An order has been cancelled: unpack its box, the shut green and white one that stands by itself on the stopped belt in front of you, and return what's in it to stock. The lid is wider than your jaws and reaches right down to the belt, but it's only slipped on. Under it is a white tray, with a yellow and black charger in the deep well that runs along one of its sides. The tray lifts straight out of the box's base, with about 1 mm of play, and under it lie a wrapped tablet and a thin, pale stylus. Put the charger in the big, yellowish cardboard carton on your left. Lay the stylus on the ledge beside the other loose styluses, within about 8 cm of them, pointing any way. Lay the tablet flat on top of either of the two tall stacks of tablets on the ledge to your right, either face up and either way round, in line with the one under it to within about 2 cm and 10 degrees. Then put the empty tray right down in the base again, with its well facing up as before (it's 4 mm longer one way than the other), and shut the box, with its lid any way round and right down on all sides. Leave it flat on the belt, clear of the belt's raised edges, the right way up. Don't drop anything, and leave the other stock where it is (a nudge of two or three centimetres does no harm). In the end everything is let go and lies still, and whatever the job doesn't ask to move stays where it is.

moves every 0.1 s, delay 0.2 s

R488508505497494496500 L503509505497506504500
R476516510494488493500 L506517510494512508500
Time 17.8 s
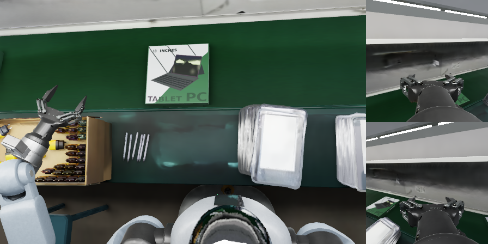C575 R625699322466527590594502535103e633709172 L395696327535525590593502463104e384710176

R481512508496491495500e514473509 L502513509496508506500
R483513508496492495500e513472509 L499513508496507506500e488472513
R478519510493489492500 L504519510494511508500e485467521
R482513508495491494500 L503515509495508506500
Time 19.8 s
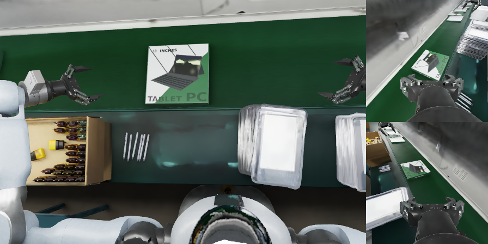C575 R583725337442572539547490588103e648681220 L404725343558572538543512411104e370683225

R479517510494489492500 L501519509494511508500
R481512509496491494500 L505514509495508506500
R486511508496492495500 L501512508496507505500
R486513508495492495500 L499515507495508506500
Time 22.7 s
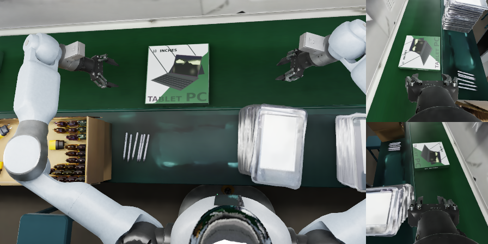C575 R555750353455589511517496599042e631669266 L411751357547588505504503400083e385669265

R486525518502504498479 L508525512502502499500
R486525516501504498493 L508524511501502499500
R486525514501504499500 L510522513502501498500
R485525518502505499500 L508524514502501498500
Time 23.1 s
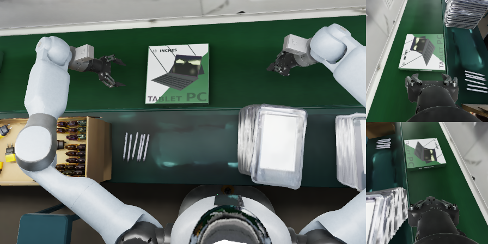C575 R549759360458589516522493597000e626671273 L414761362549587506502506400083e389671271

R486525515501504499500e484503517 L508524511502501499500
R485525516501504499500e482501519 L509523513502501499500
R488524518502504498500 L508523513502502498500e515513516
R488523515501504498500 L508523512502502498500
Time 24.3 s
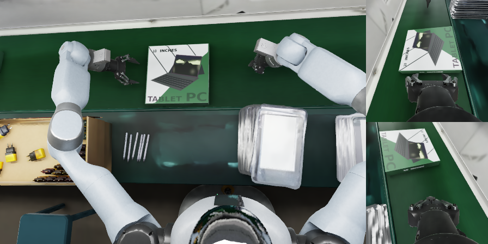C575 R535780374464590526534487593000e610676288 L421782373552585510499513401083e399684283

R497506504e491494506 L504505503
R497506504500502500500e490492506 L504505504
R499503504 L503504504
R501502502 L502502502
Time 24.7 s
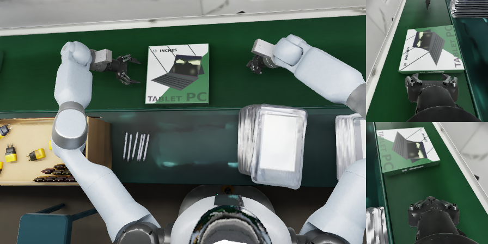C575 R533783375464589526535487593000e608676289 L422784374553584510498513401083e400686284

hold
L502499500
L502499500
hold
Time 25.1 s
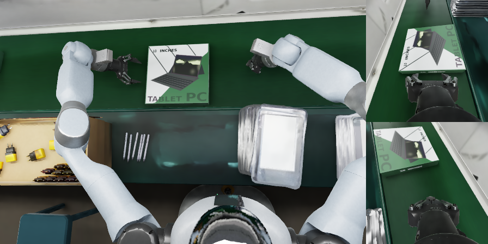C575 R533783376464589527536486592000e606675290 L422785374553584510498513401083e402688285

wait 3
L501512501
L502524501
L504527499
L505520500500501500500
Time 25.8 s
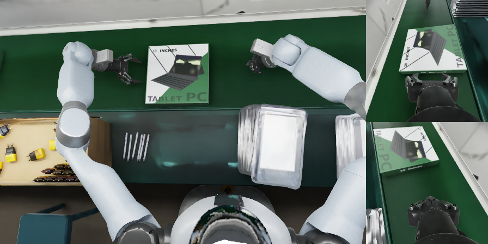C575 R533784376465590527536486592000e606675290 L423787375553584511498514401083e402689286

Re495491502 L508509501
Re494489503 L510504499
R502498502 L511501499
L510501498
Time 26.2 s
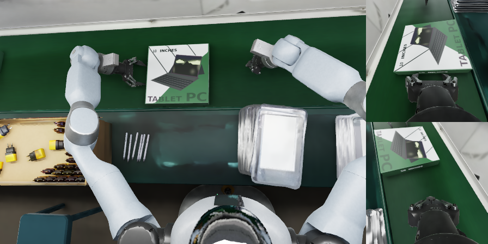C575 R533784376464590527536487592000e606674290 L426793375554584510497514401083e405693287

L514502498
L520502499
L525501499
Re494491502 L527501499
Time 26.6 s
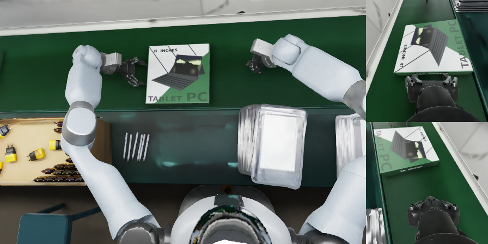C575 R533784376465590527536486592000e605673291 L427793375552584511498514401083e404691287

Re494490502 L528501499
L527501499
R499505500 L527501498
R498510499 L527501498e505492504
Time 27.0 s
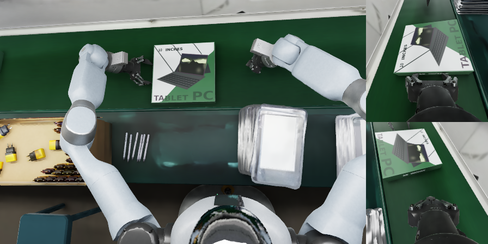C575 R533784376465590527536486592000e603671291 L434793376553584511499514401083e404690287

R500500500 L500500500500500500500
R500500500 L500500500
L498501500
R500503499
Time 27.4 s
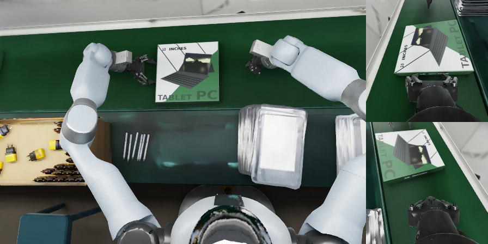C575 R533785376465590527536486592000e603672291 L437793377553584511499514401083e405688288

hold
hold
hold
hold
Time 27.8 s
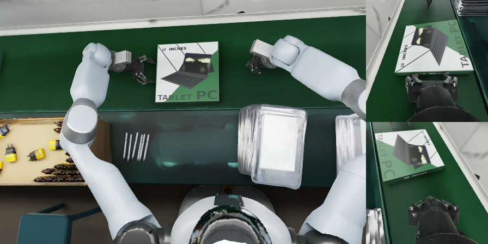C575 R533785376465590527536486592000e603672291 L437793377553584511499514401083e405688288

hold
hold
R499506500 L503499500
R497511499 L507498500
R496515498 L511498500
